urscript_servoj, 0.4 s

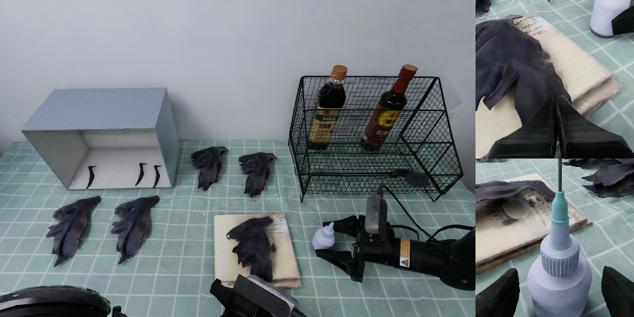R joints -17 119 -25 -78 -67 -2, 280 -164 36, 40 82 -41, 90 -44 0, 64. L joints -82 115 -29 -51 -55 2, 195 -17 33, 73 -46 -51, -52 -85 2, 0. Camera 26 38 561, 69 -2 -72, -2 -100 1
servoj([-0.3044, 2.0767, -0.4290, -1.3644, -1.1752, -0.0421]) # right
rq_move(92) # right
servoj([-1.4365, 2.0060, -0.5006, -0.8919, -0.9676, 0.0409]) # left
rq_move(255) # left

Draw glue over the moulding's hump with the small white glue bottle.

rq_move(123) # right
servoj([-1.4353, 2.0084, -0.5023, -0.8937, -0.9533, 0.0479]) # left
